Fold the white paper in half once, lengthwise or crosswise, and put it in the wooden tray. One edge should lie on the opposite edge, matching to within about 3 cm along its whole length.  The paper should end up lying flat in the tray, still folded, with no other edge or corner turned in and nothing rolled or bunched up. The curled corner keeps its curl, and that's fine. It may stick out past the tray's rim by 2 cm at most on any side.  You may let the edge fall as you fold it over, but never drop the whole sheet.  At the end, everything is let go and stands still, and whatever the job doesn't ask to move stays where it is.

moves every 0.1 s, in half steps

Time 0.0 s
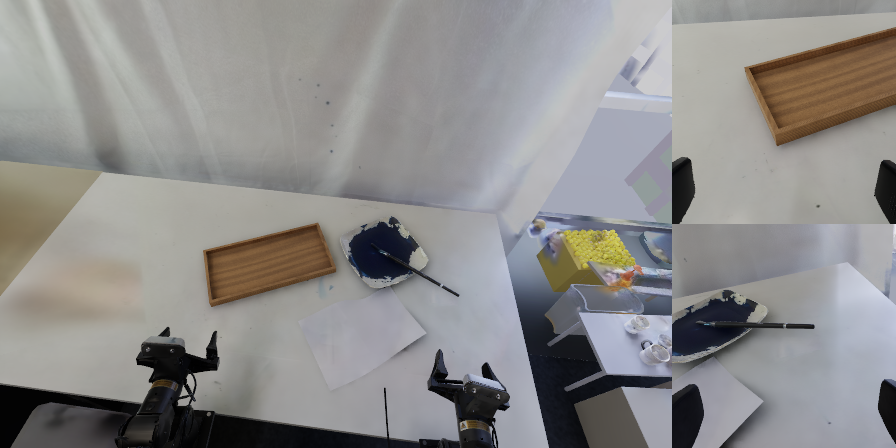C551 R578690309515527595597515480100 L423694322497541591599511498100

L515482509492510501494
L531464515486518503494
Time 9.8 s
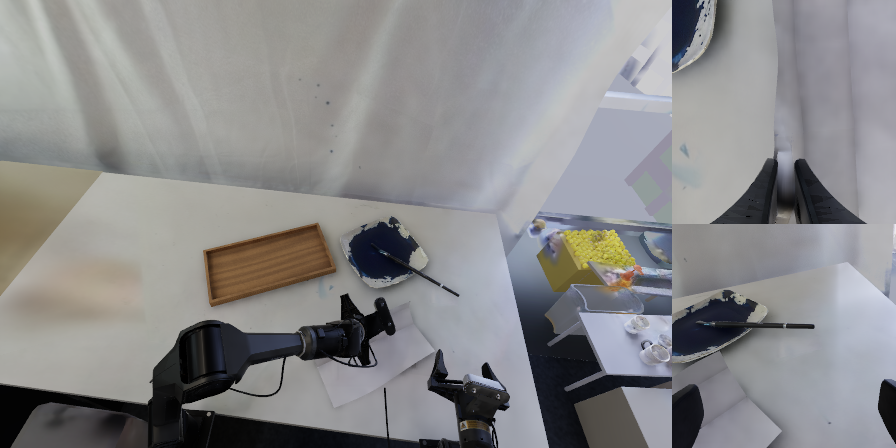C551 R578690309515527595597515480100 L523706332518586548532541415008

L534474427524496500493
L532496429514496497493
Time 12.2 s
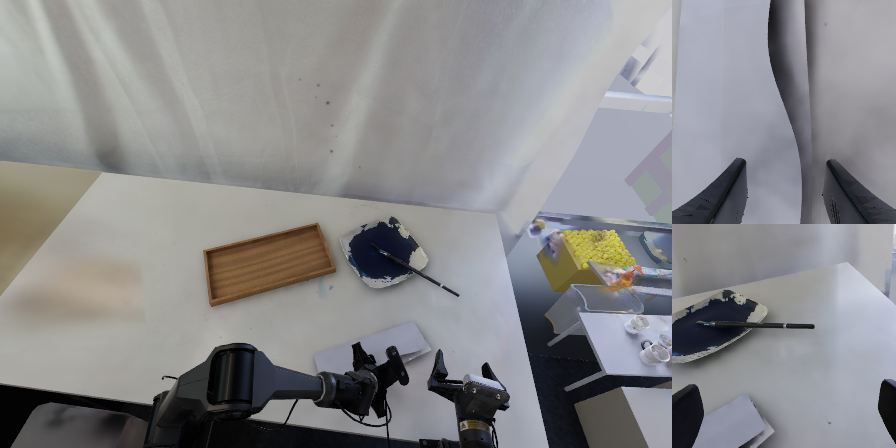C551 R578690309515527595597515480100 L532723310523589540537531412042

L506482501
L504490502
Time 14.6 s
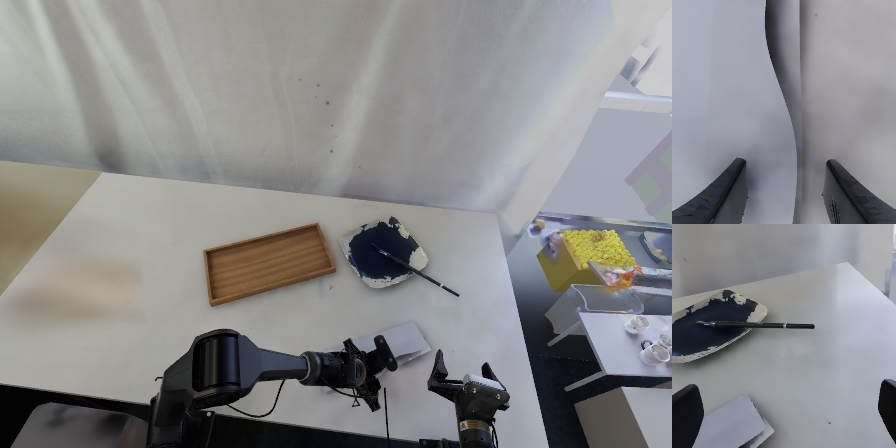C551 R578690309515527595597515480100 L530724308534592520539505408042

L491522491492502497500
L493524493492502499500
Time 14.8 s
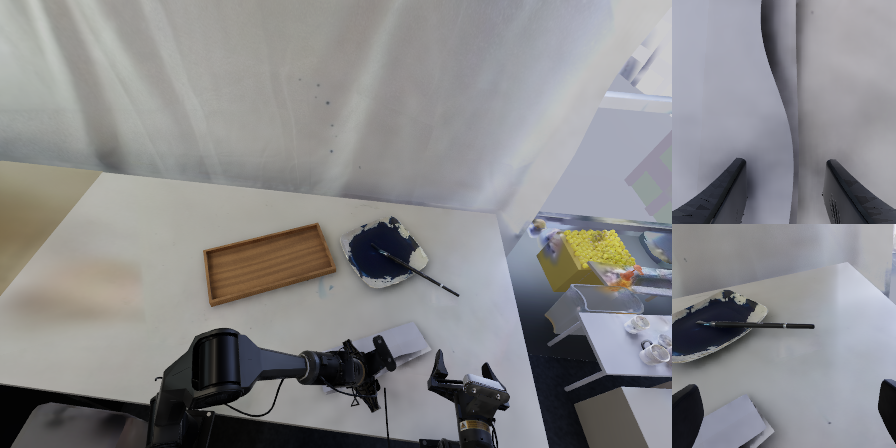C551 R578690309515527595597515480100 L530725308535592518539503408042

L493524493494502501500
L491526495
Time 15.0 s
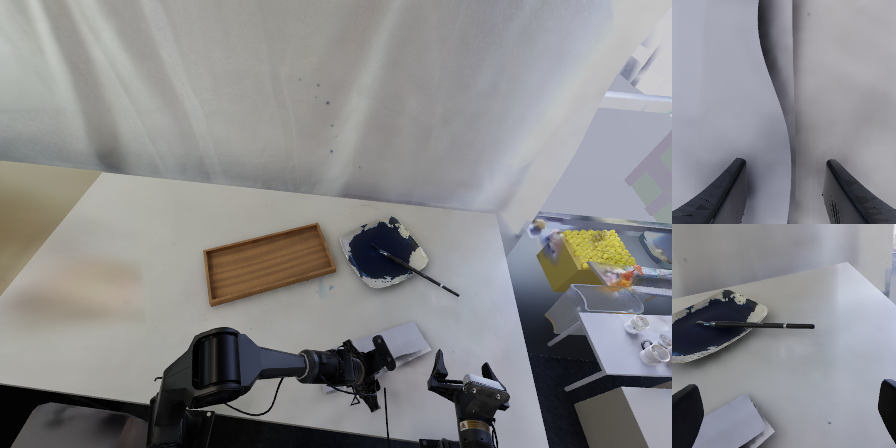C551 R578690309515527595597515480100 L530725308537592517538502408042

L491530495
L490530495496502504460
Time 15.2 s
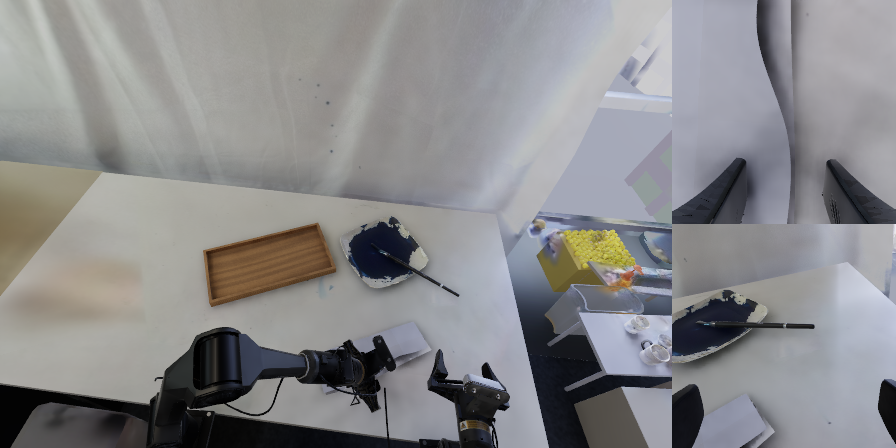C551 R578690309515527595597515480100 L530726307537591517538501408035

L490526495496500504460
L490522495498500504473
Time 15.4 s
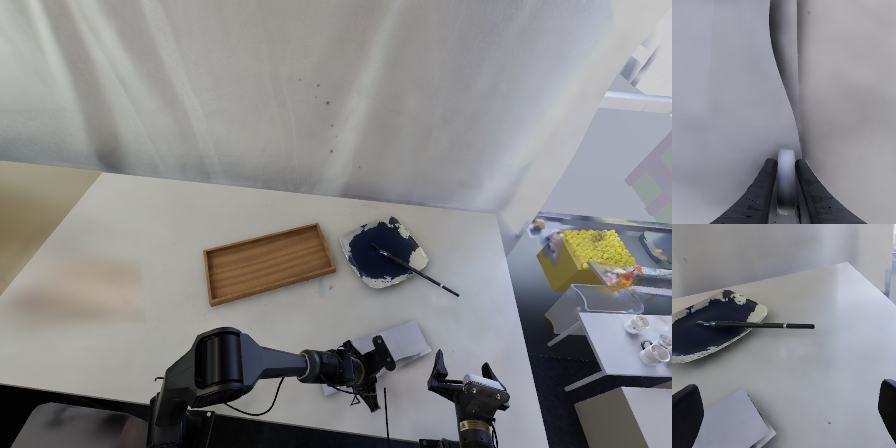C551 R578690309515527595597515480100 L530726308537592516538501408009

L490520495498500504493
L488522495498502504493
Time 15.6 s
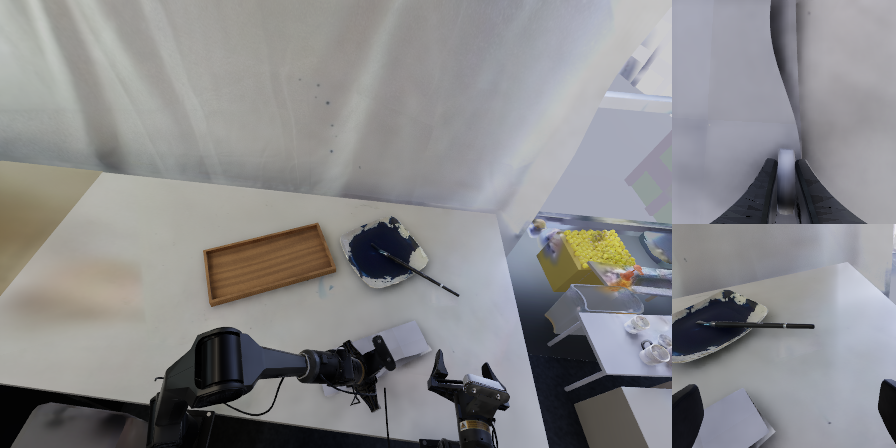C551 R578690309515527595597515480100 L530726308537591516539501408009

L488522495498502504493
L490518495
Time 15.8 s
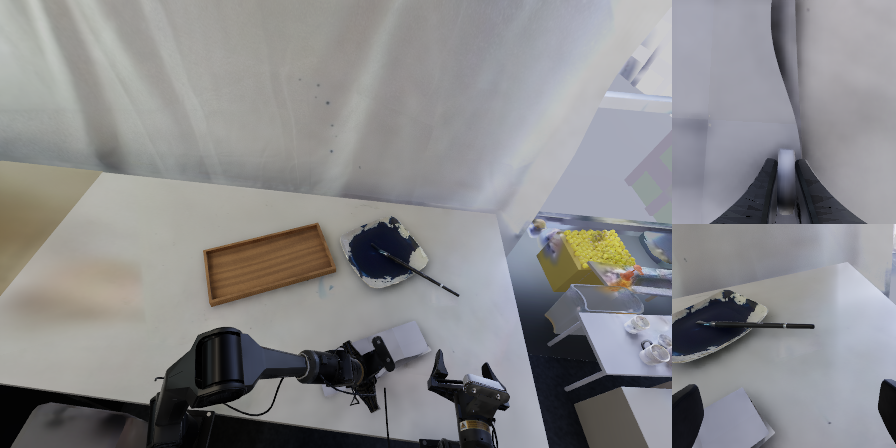C551 R578690309515527595597515480100 L530727307537591516538501408009

L490514495
L491514495
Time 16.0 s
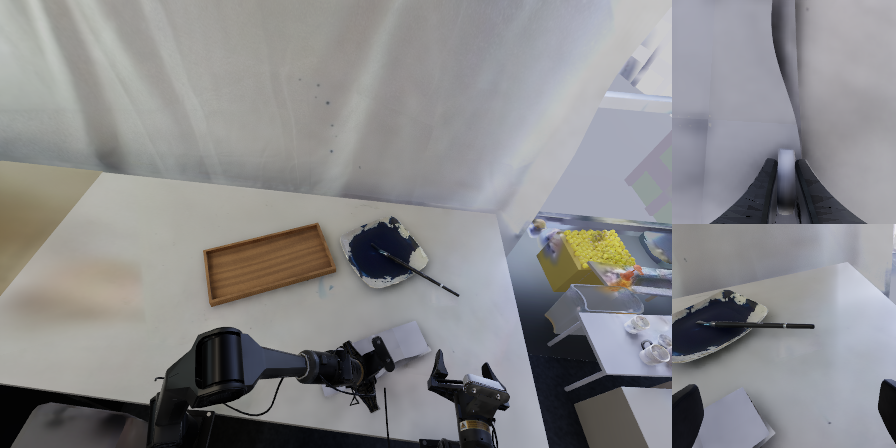C551 R578690309515527595597515480100 L530727307538591516538501407009

L492512497
L492512499
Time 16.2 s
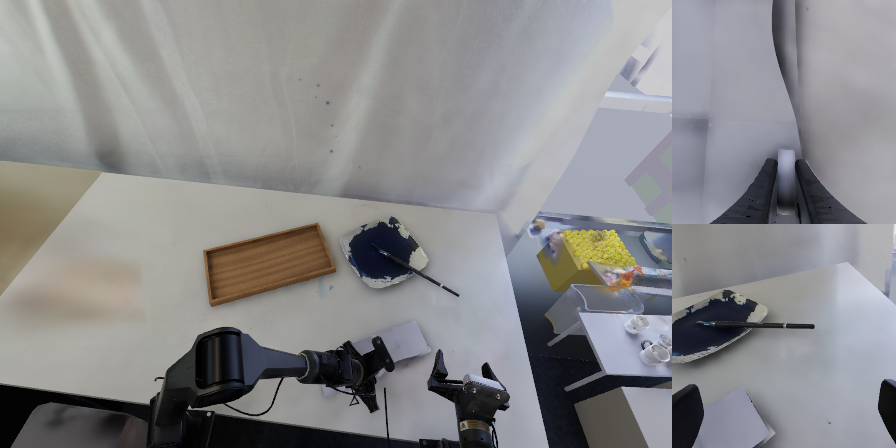C551 R578690309515527595597515480100 L530727307538591516538501407009

L492510499
L492510497
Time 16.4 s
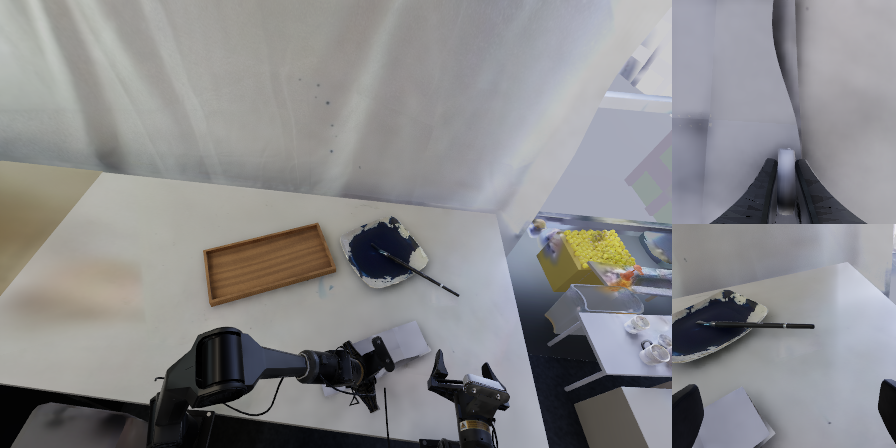C551 R578690309515527595597515480100 L530727307538591516538501407009

L492508497
L492508499
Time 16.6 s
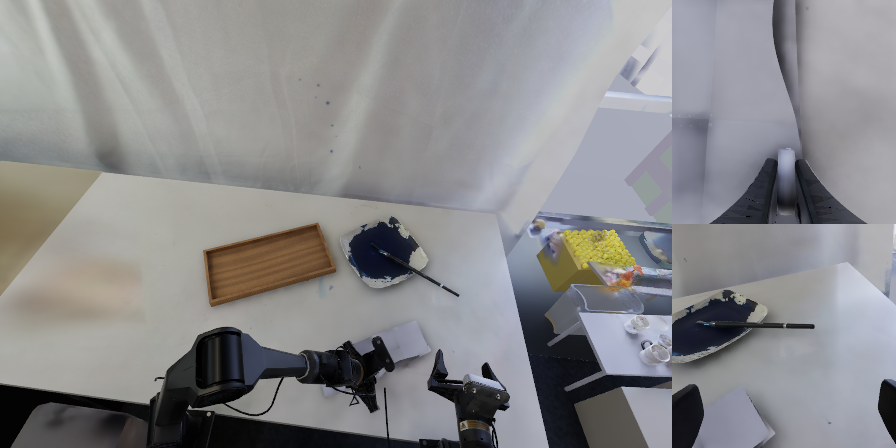C551 R578690309515527595597515480100 L530727307538591516538501407009

L492508499
L492508499
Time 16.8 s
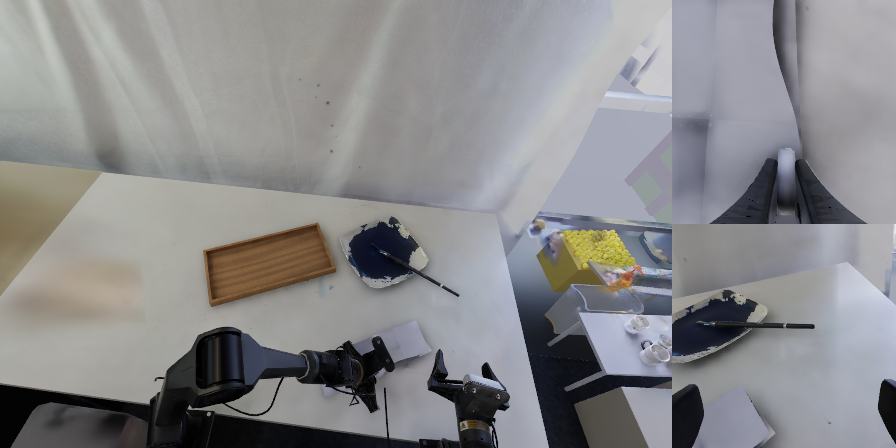C551 R578690309515527595597515480100 L530727307538591516538501407009

L494506499
L494506499
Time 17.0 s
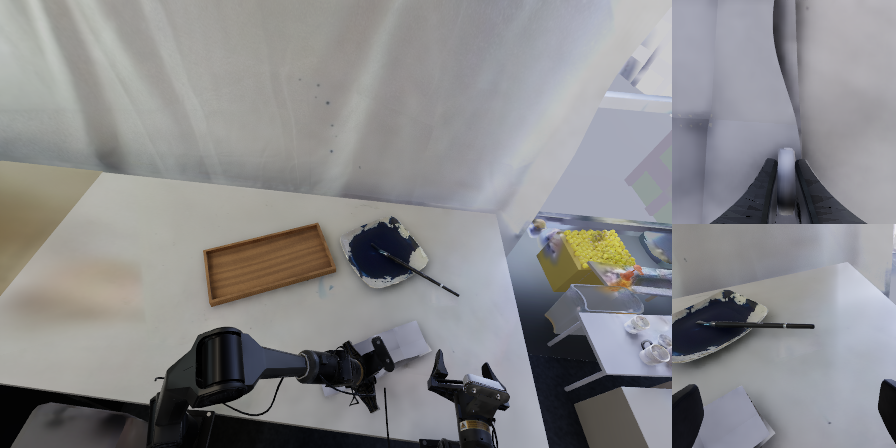C551 R578690309515527595597515480100 L530727307538591516538501407009

L496504498
L496504500
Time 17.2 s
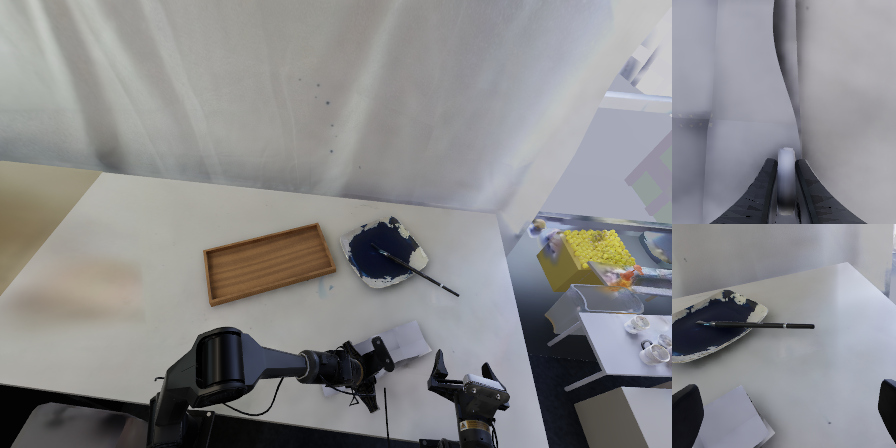C551 R578690309515527595597515480100 L530727307538591516538501407009

L496504500
L496504500
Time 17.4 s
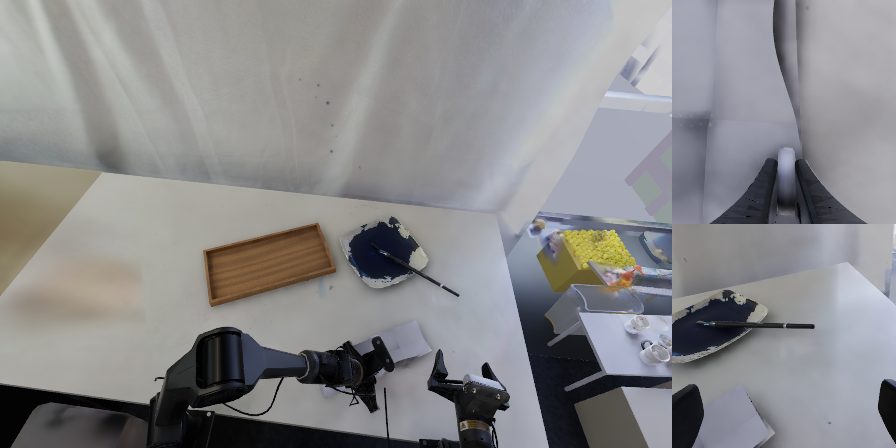C551 R578690309515527595597515480100 L530727307538591516538501407009

L496504498
L498502498
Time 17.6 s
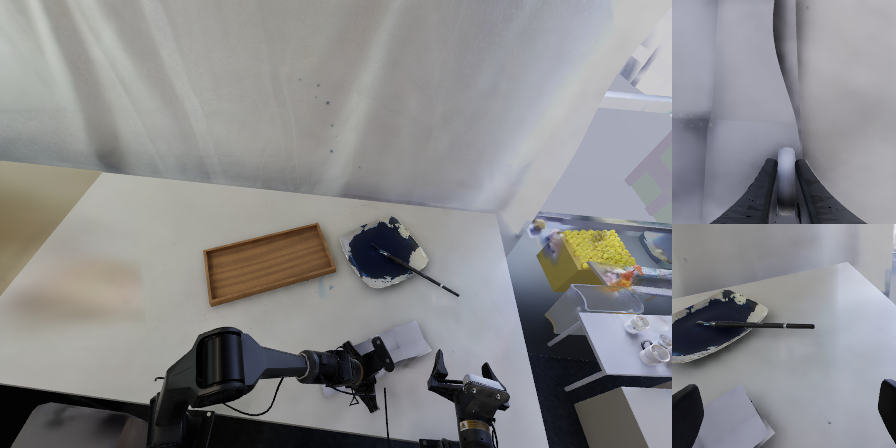C551 R578690309515527595597515480100 L530728307538591516538501407009

L496488502500500502493
L497474506502500504493
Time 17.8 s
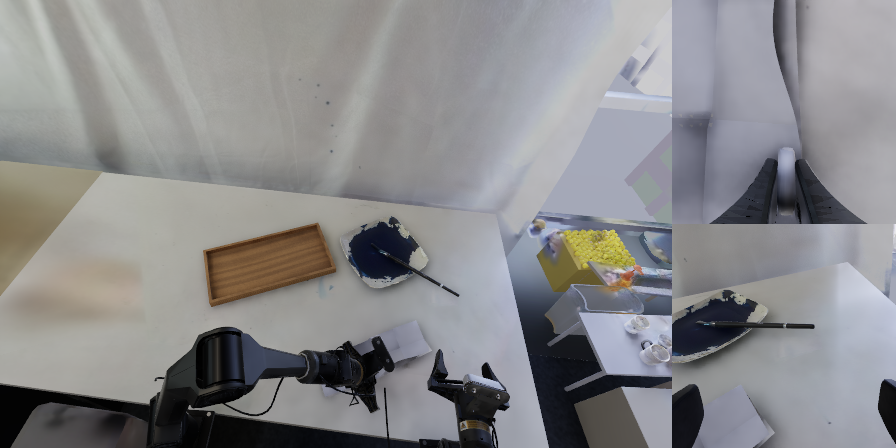C551 R578690309515527595597515480100 L530728307537591516538501407009

L489440515507498505493
L486406525510500505493
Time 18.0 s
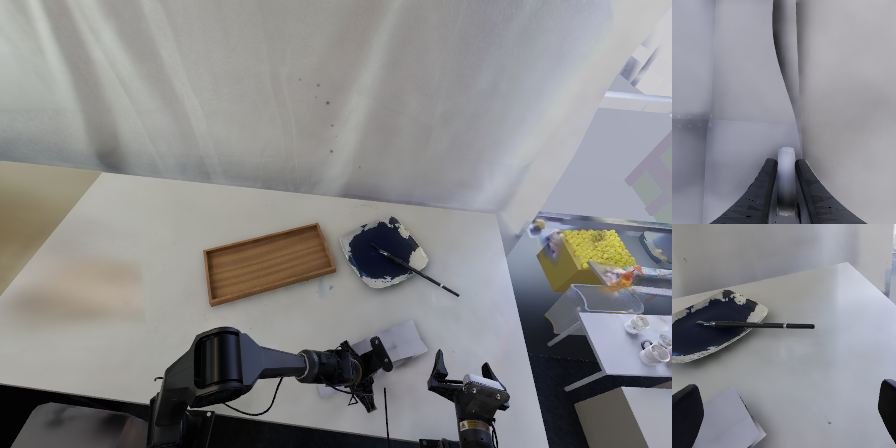C551 R578690309515527595597515480100 L526727307531594516538503408009

L484370542516500503493
L495336559524502494493
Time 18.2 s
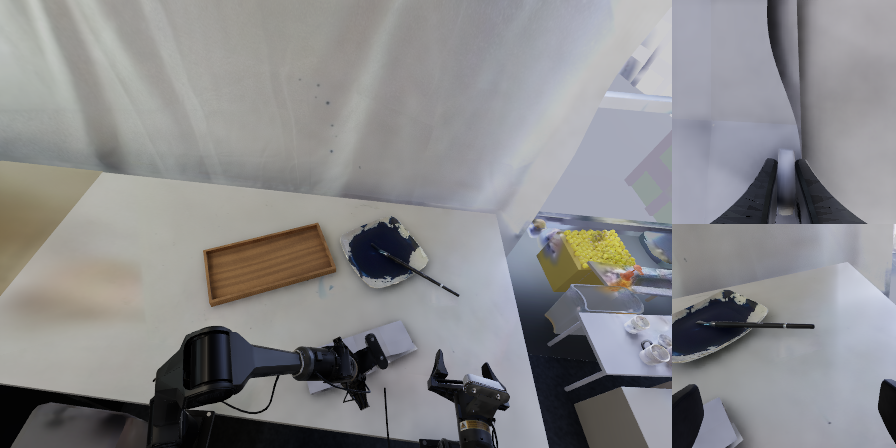C551 R578690309515527595597515480100 L520722309523596518539508408009

L519356551521504484493
L511360555520504482493
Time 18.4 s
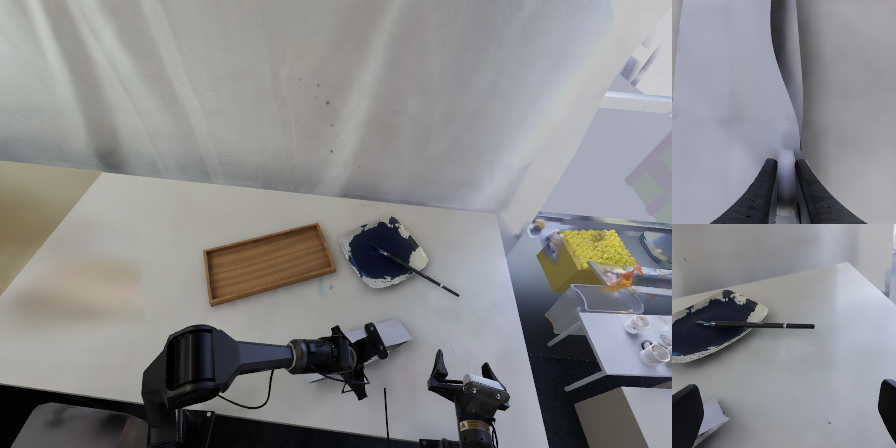C551 R578690309515527595597515480100 L519714313522595521538512408009

L495360561520504482493
L491366559520504482493
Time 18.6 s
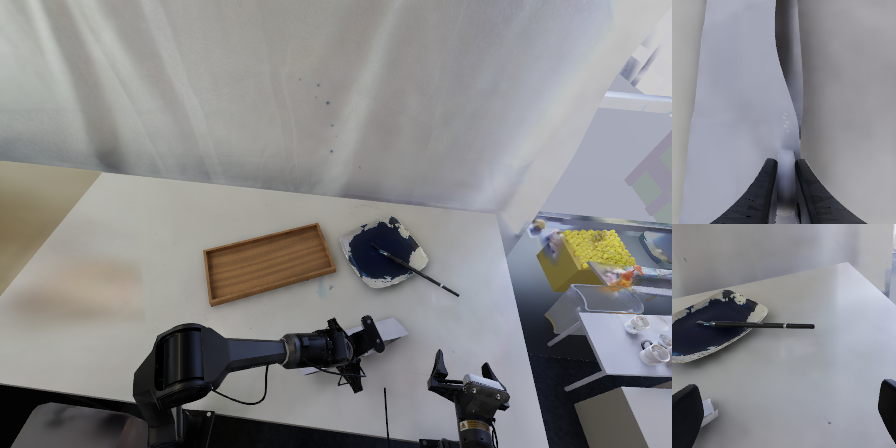C551 R578690309515527595597515480100 L516709316520595524538515409009

L497378553518504480493
L513404535514504479493
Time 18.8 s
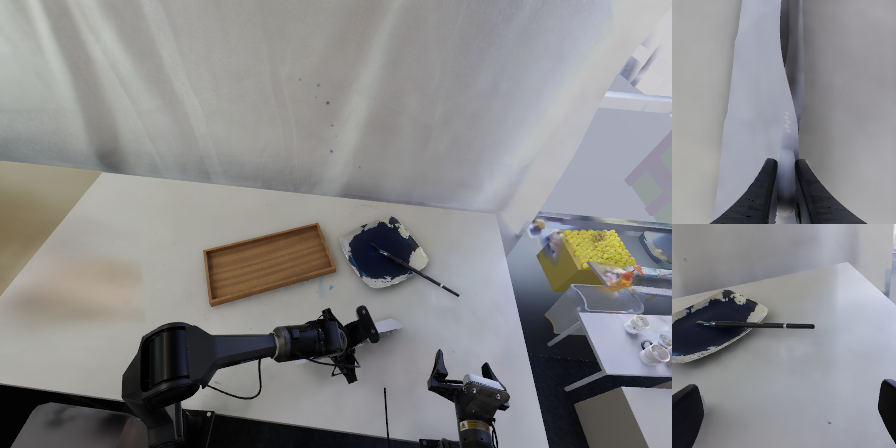C551 R578690309515527595597515480100 L513704319520595526538517409009

L526422524512504479493
L534430517510504477493
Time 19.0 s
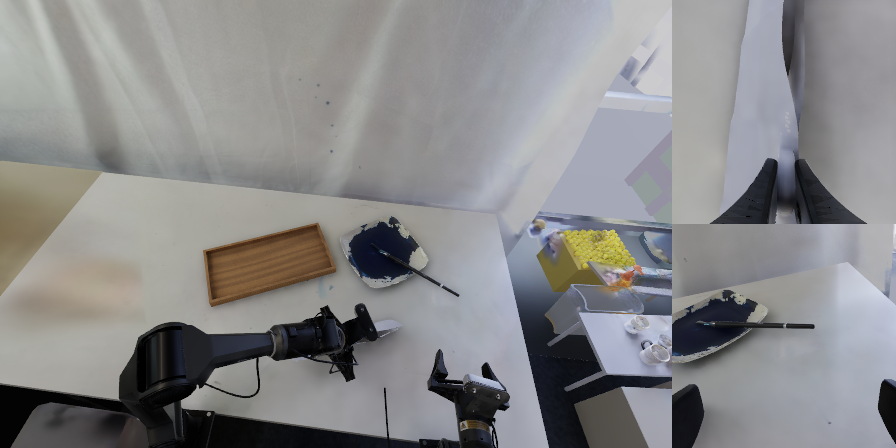C551 R578690309515527595597515480100 L512704320519595526537517409008

L535432515510504477493
L535434515510502477493
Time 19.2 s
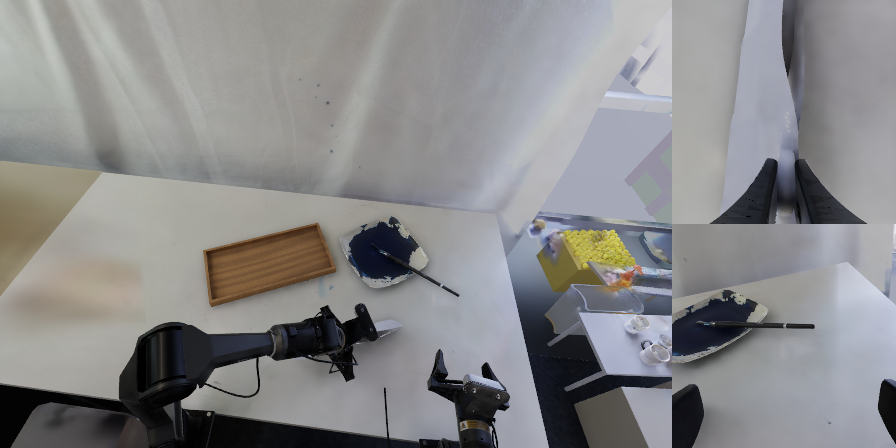C551 R578690309515527595597515480100 L512703320520594526536518409008

L536432517510502477493
L531444513508502479493
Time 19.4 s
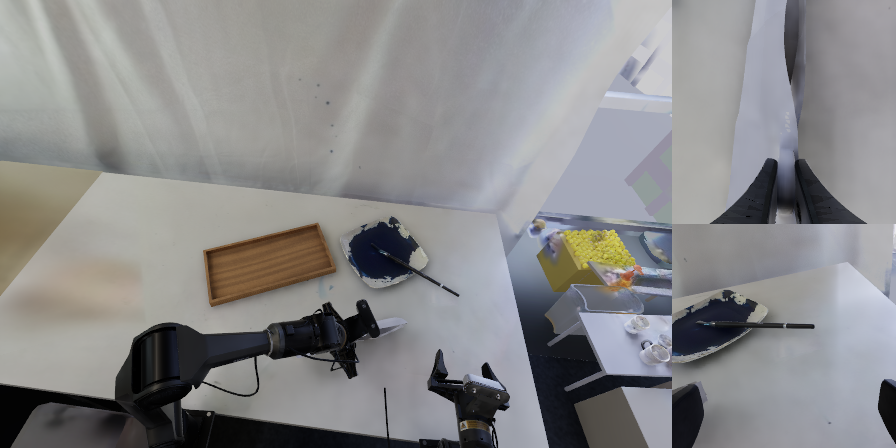C551 R578690309515527595597515480100 L514698321525593528537518409008

L521464508507502485493
L512484505503502494493
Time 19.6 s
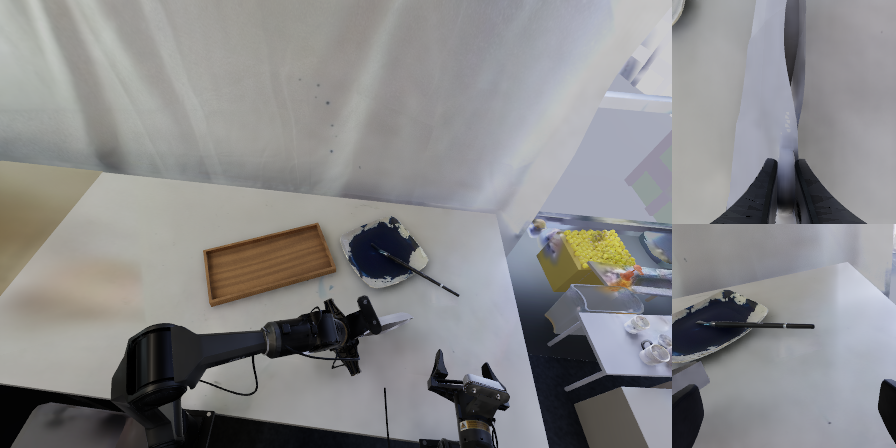C551 R578690309515527595597515480100 L516696321528591529538517409008

L504496502
hold
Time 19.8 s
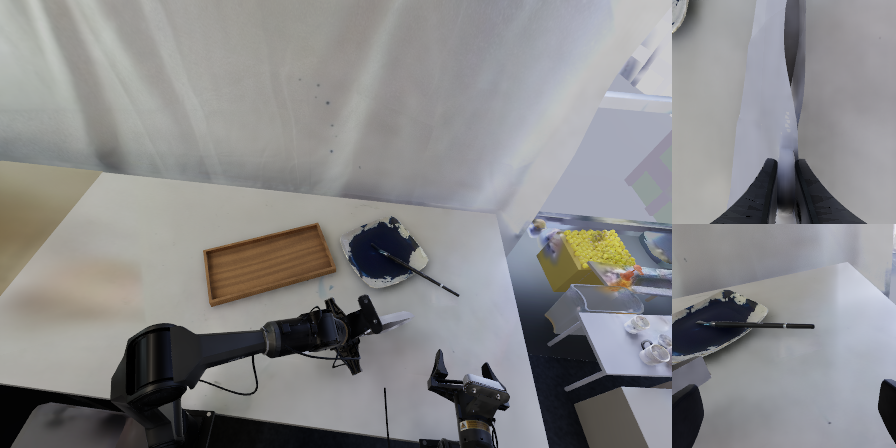C551 R578690309515527595597515480100 L517695322529591529538517409008

hold
hold
L487502511
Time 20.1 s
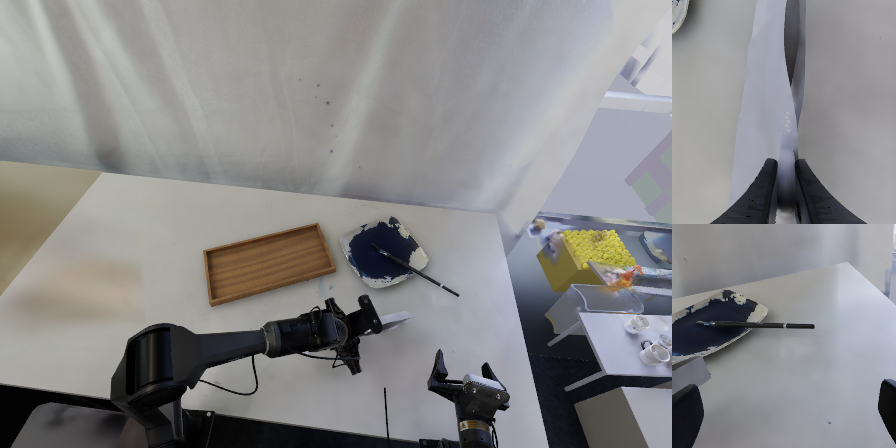C551 R578690309515527595597515480100 L516695322529591530537518409008

L476502524502500502493
L456500542
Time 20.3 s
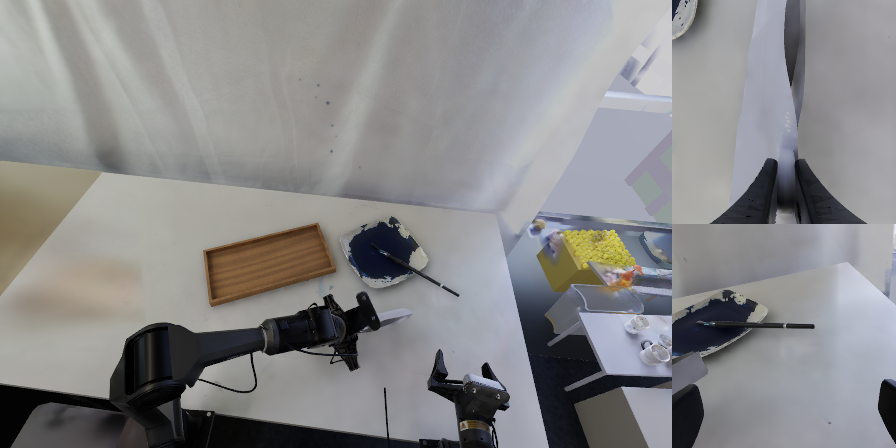C551 R578690309515527595597515480100 L515694325529591531537519409008

L442502549502500502493
L436502552502502502493
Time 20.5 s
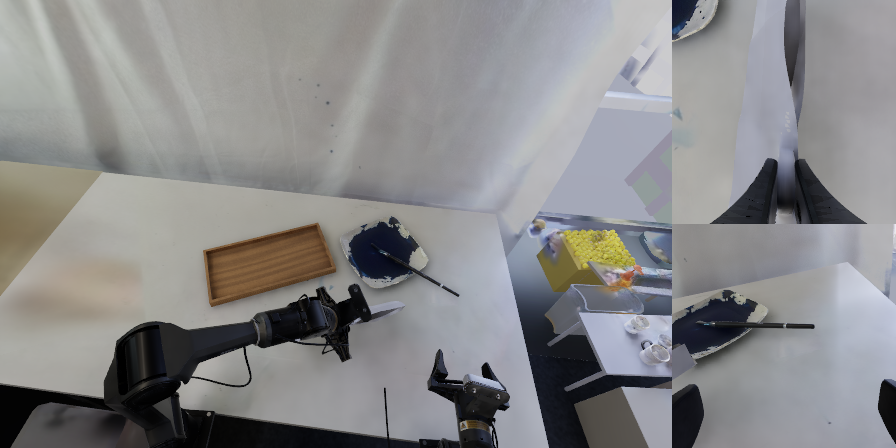C551 R578690309515527595597515480100 L510694330529590532537521409008

L434502552
L435502554502502502493
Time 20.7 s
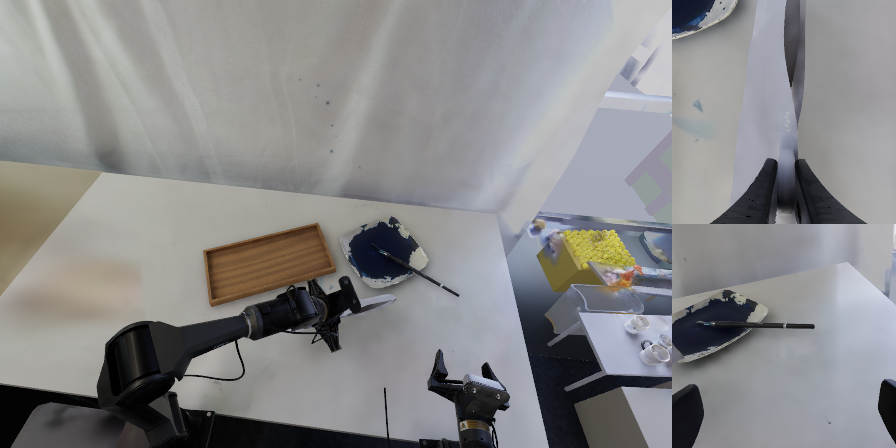C551 R578690309515527595597515480100 L505694335528590533536522409008

L435502554
L451504539502502502493
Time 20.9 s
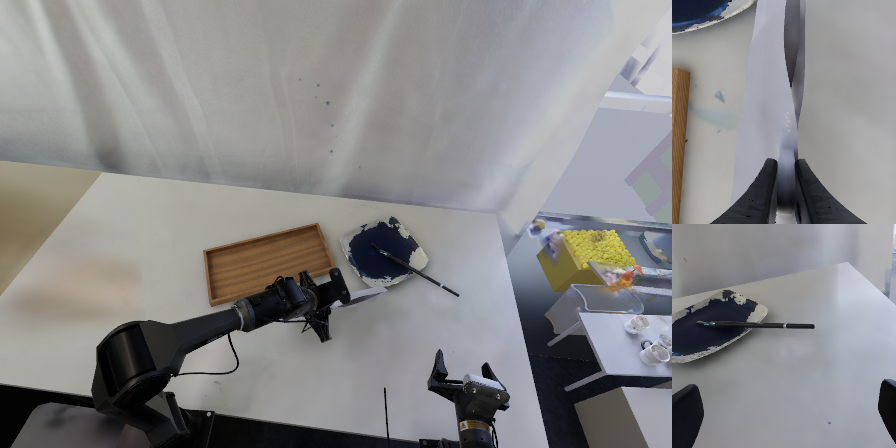C551 R578690309515527595597515480100 L499693340528590534536523409008

L451504539
L448504543500502502493
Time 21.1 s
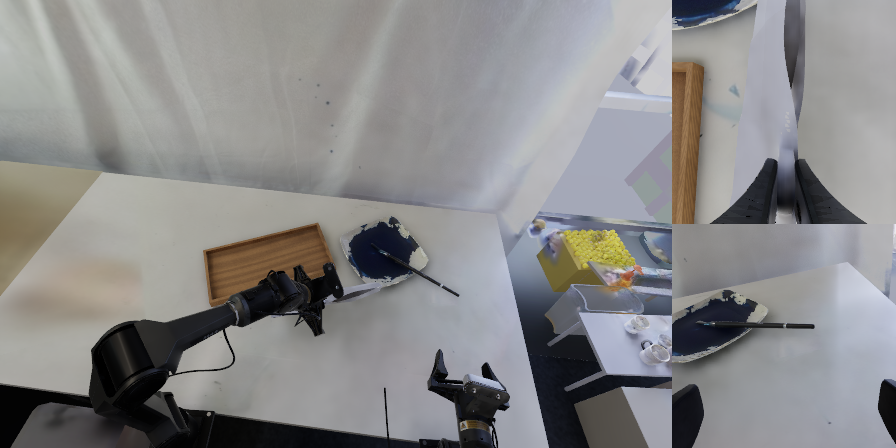C551 R578690309515527595597515480100 L496693343528590534535524409008

L438502550502500502493
L451504537
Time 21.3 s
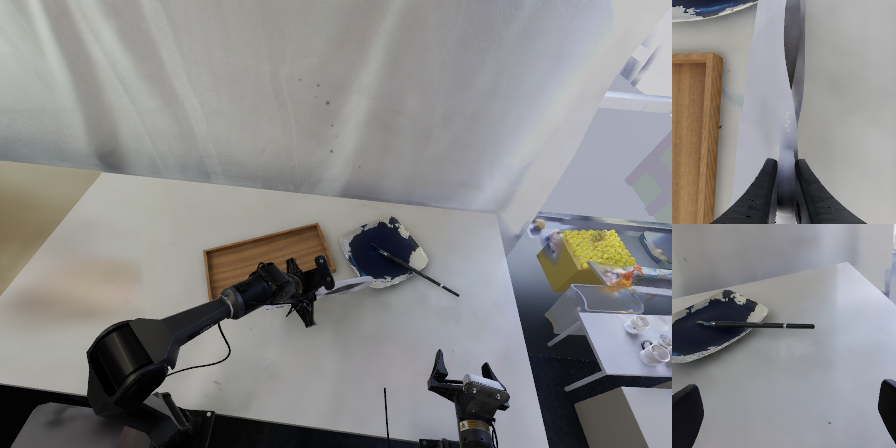C551 R578690309515527595597515480100 L491693348527589535535525410008

L451504537
L448504543500502500493
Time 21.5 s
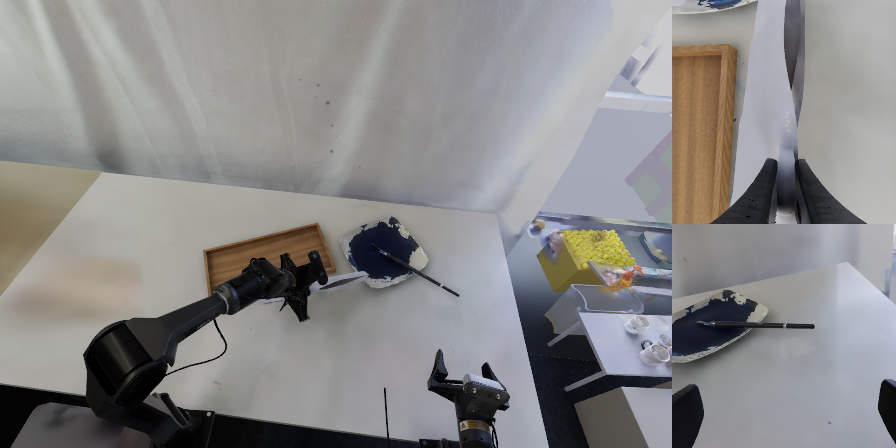C551 R578690309515527595597515480100 L487693351527589536535526410008

L440502552
L455502538
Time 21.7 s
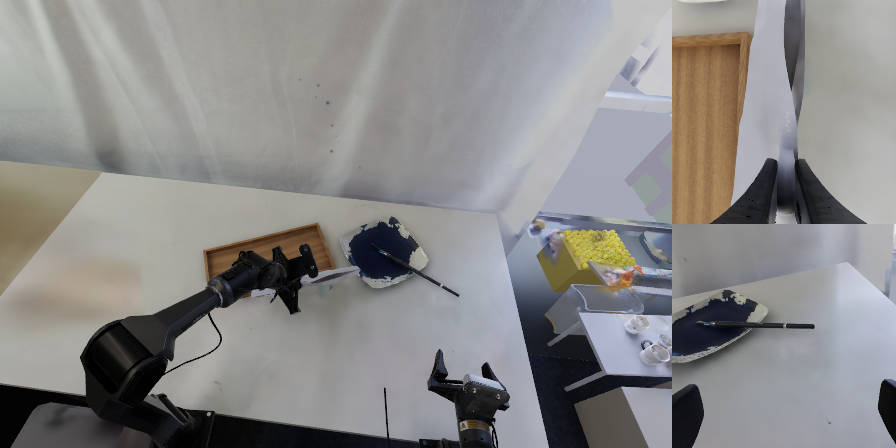C551 R578690309515527595597515480100 L481693356527589537534527410008

L457502540502502500493
L452502546
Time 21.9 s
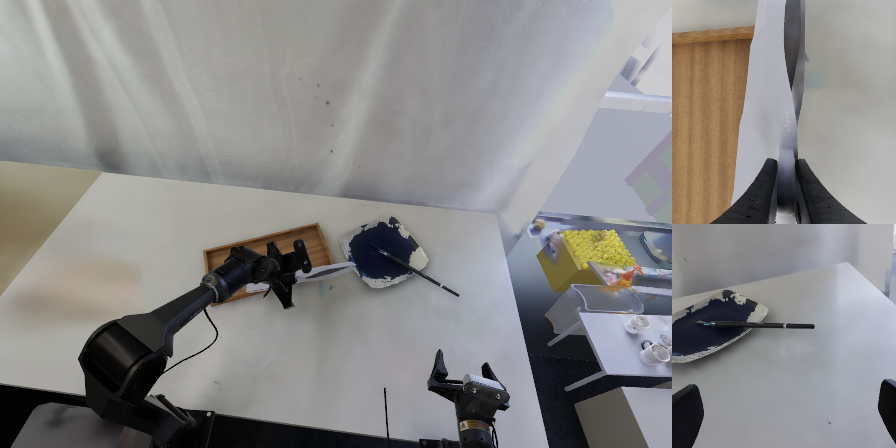C551 R578690309515527595597515480100 L478692359527589537533528410008

L443504555502500500493
L458504544
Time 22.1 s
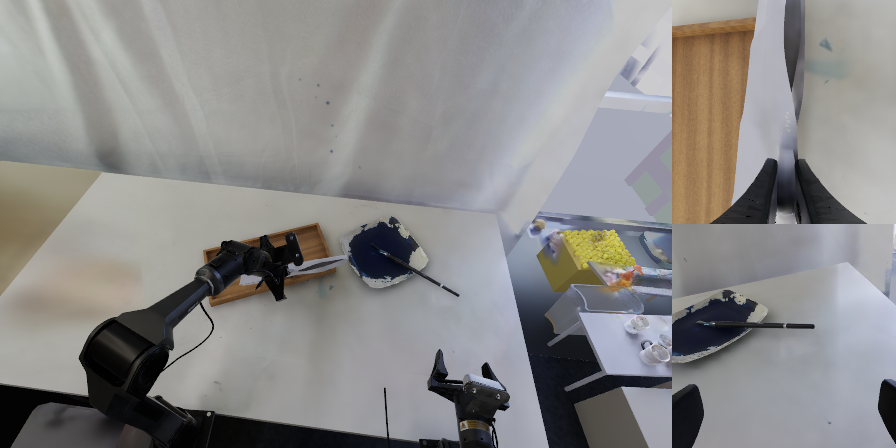C551 R578690309515527595597515480100 L473692364527588539533530410008

L458506542
L452504546498500500493
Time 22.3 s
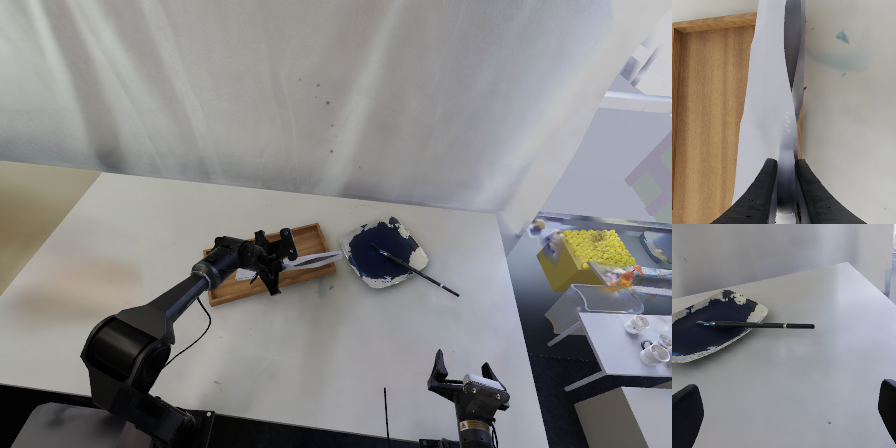C551 R578690309515527595597515480100 L469691368527588540533530411008

L443504553498502500493
L457506538
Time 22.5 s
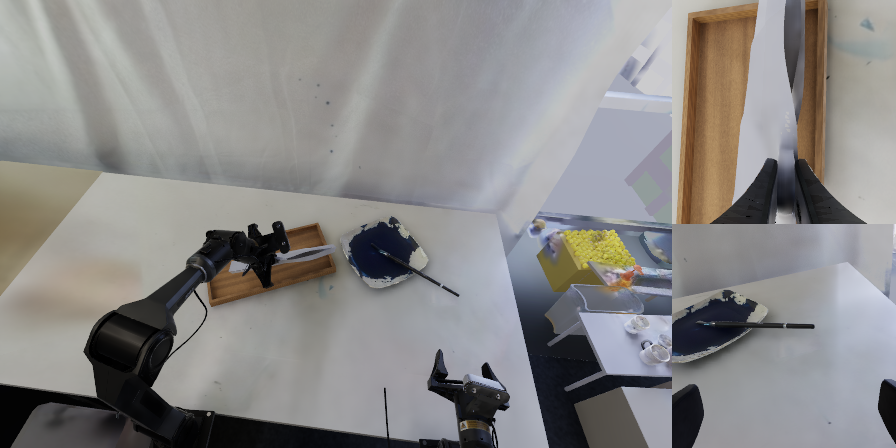C551 R578690309515527595597515480100 L464691372526587541532532411008

L459514538498502500493
L456520542
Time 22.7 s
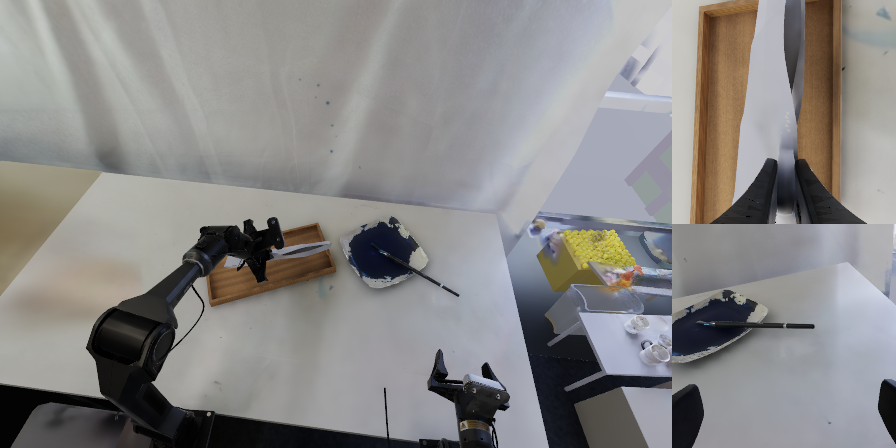C551 R578690309515527595597515480100 L461692376526587541532533411008

L447522553498500498493
L461518538
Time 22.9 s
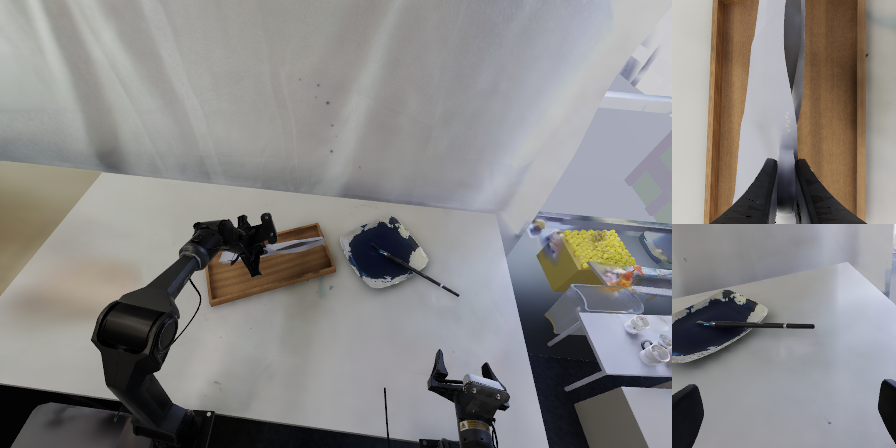C551 R578690309515527595597515480100 L456693381526587542532533411008

L467534531
L468552529
